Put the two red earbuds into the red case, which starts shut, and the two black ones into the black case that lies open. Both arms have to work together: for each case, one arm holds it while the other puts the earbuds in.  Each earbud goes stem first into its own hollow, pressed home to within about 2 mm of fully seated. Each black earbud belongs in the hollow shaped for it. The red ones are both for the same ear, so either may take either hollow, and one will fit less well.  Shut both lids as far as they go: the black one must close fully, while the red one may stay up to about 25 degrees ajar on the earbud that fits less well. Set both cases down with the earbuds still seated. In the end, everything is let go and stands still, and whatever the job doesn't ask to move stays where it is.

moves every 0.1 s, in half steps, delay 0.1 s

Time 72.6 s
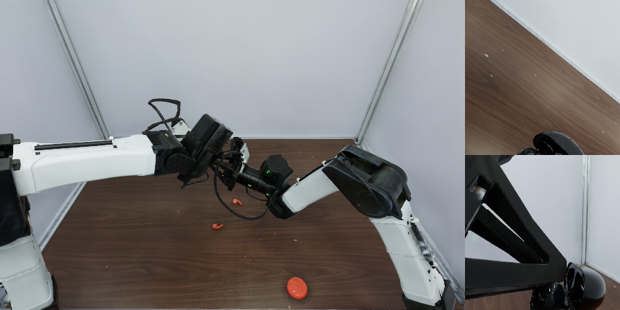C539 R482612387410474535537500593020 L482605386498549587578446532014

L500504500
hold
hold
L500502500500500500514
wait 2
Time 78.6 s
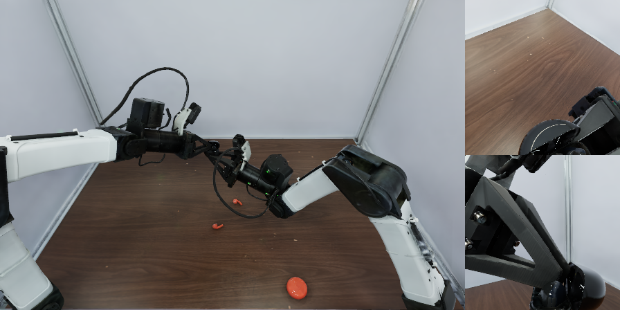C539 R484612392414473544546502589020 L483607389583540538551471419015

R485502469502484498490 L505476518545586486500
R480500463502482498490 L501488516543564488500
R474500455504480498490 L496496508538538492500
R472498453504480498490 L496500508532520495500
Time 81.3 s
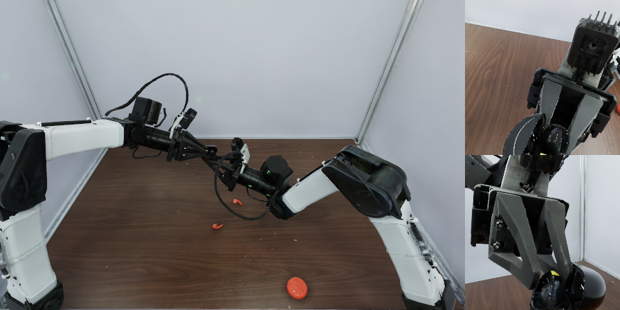C539 R482613388411475537538501593020 L480608383596527496502481402020

R505494512502506502490 L487450511518492503500
R505494512502506502490 L485438513516492503500
R505494512500506500490 L487428513516492503500
R507498514500506500490 L487428515518492503500
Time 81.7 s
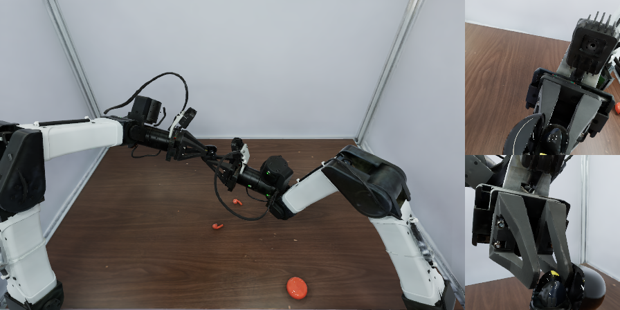C539 R482612387411473536537500593020 L480607383596528495501480402020

R507506514498506498490 L487434517518490501500
R505514514496506496490 L487442519518490501500
R505518514496506496490 L487448519518490501500
R505518514496506496490 L487448519518490499500
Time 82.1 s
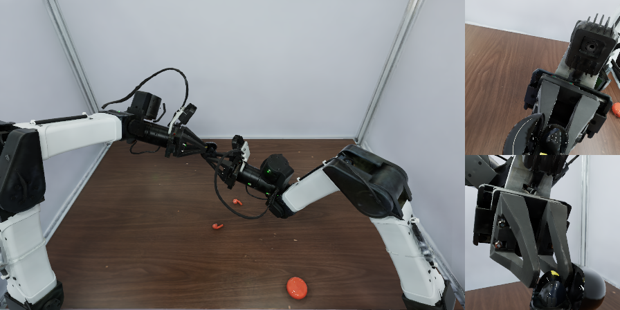C539 R482610387411471535537499593020 L480605383596529495501480402020

R505518514496506496490 L487448519520490499500
R505518512494506496490 L487450521520490499500
R505518512494506496490 L487450521520490499500
R505518512494504496490 L489450520518490499500
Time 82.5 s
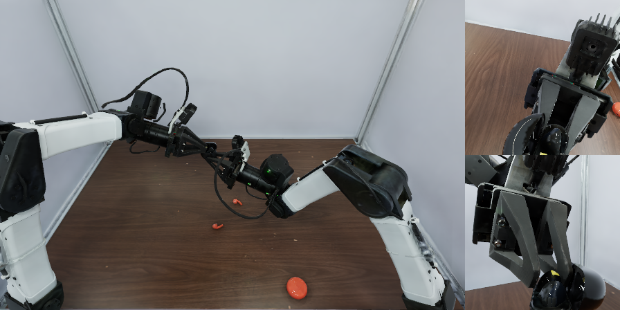C539 R482609387411471536538499593020 L480605383595530495501480402020

R504518510494504496490 L487452517518492497500
R504522508494502496490 L487456515516494497500
R502522506492500496490 L492466510512496495500
R504516508492502500490 L506500490
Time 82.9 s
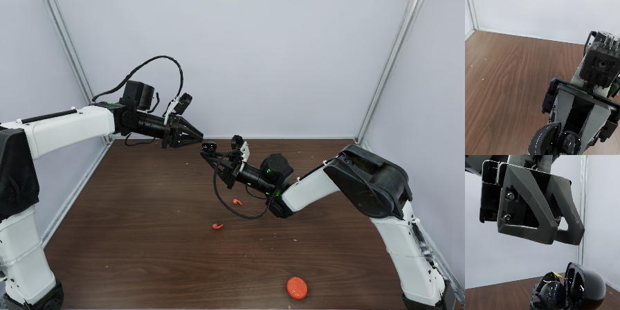C539 R482609387411471536538497592020 L477599387595530503507489401020

R511512521492506500490 L519534475488510501500
R513510523492508502490 L519544475482510503500
R511508521494508502490 L515542477484510503500
R511506519494508502490 L509538482484508503500
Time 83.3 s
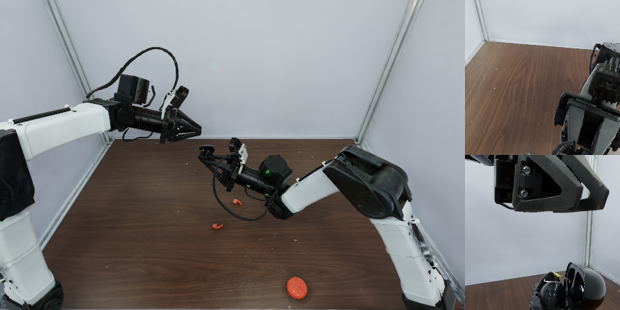C539 R480611385410473533535497594020 L477594388596528507509495400020

R509504518496508502490 L502532490486504501500
R507504514496506502490 L500522494490504502500
R504504508 L500508494
R500504502 L500496498
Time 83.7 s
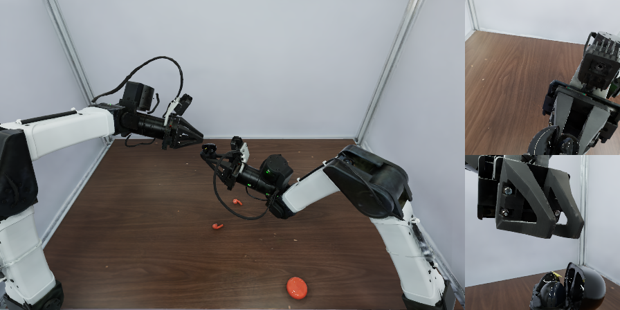C539 R482611387411473537538500592020 L478599386595530503507488401020

R498504500 L500490500
R498506498 L500488502
R498504498 L500488504
R498502498 L500490504
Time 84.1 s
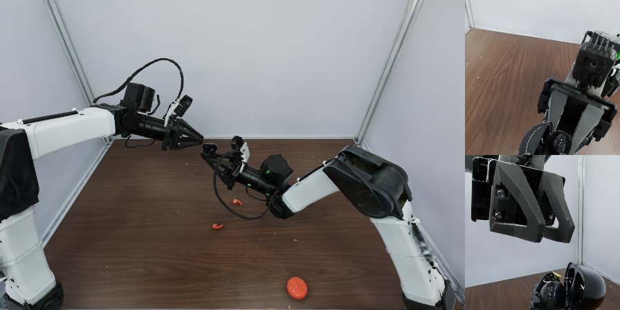C539 R482611388411473538539501592020 L478600385595530502506486401020

L500490504
R498498496 L500492504
R498498498 L500494504
L500496502
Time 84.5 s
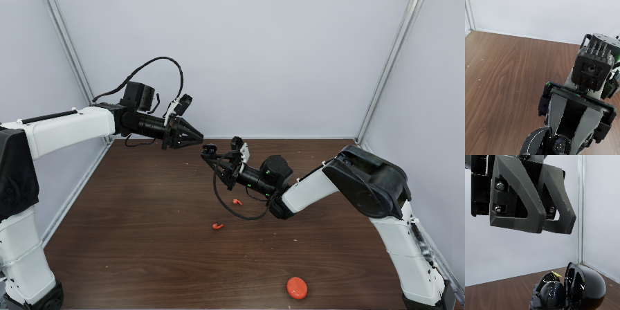C539 R482612388411474538539501592020 L478599386595530502506488401020

R498498498
R498496498
R500496498
R500496498
R500496498 L502502508500500498495
R500496498 L505504514500498498495
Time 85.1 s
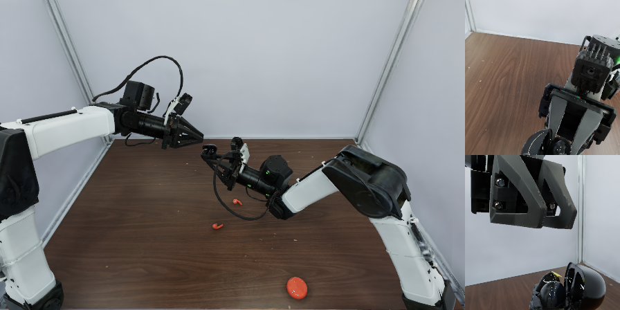C539 R482612388411474538539501592020 L478598386595530502506489401019

R498496498 L513508529500498498494
R500496498 L520512541498498496494
L516508537498498496494
L515516531498498498495
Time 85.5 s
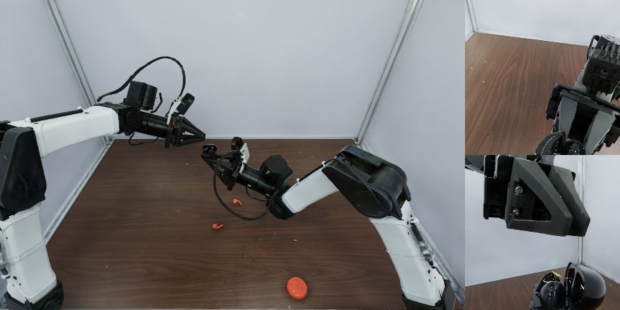C539 R482612388411473538539501592020 L479600390596529503506489401011

L515516523
L515512521
L513516515
L514516509
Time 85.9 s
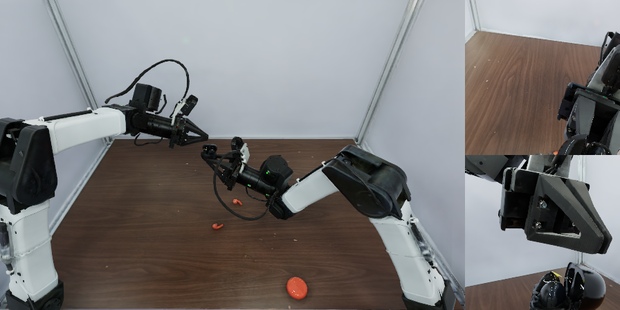C539 R482612388411473538539501592020 L481603393596529503506488401005

L512516505
L512520503
L510524500
L508532500
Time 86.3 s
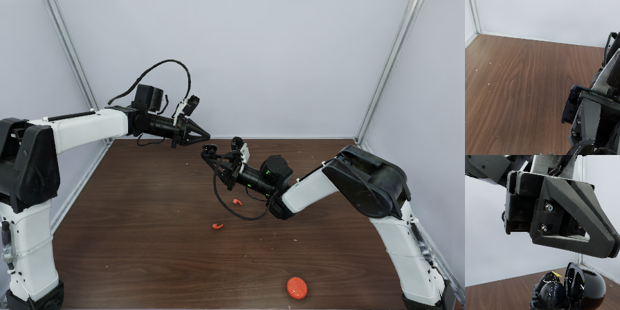C539 R482612388411473538539501592020 L482603394596528503506491401005

L506536498494498500500
L506534498494498502500
L504528498494498502500
L506520498494498502500
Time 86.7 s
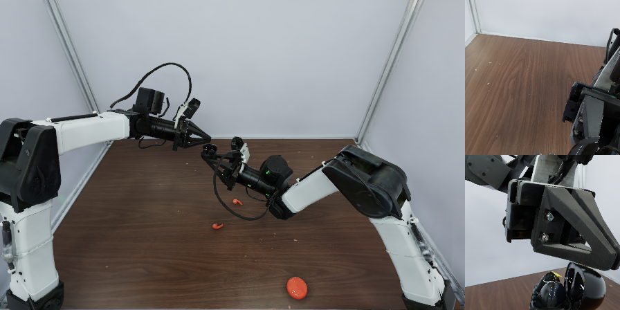C539 R482612388411473538539501592020 L482605394596527503506490401005

L504518498
L504518498
L504520498494498502500
L502518500
